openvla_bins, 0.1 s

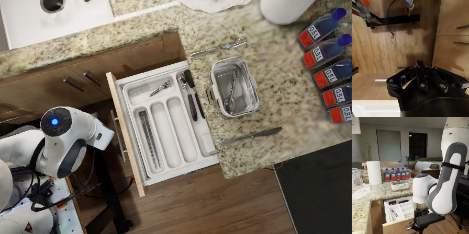R -274 56 855, -1 13 99, -28 -95 12, 0. Camera 772, 1 -13 -99

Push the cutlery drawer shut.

128 128 128 128 128 128 0
